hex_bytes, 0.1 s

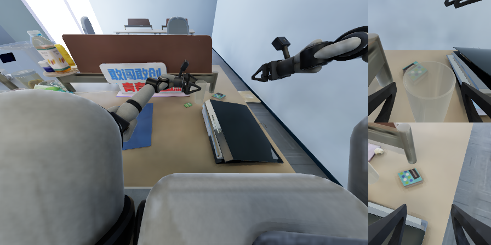R 344 192 482, -27 61 74, 94 0 34, 54. L 80 268 552, 99 14 0, 0 0 -100, 83. Base. Camera 383, 0 72 69, 100 0 0

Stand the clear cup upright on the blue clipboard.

80080080080080080062B7EB8068187FC8068150FE800800800
